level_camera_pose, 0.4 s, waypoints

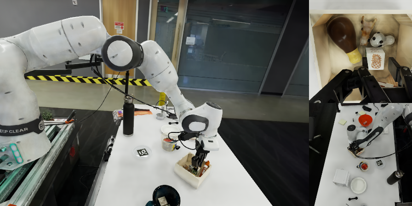R 280 572 586, 1 100 0, 70 -1 72, 38. Camera 615, 4 38 92, 99 -10 0
R570643397501600500570499572038

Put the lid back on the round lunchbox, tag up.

R560624400504600500562497578038
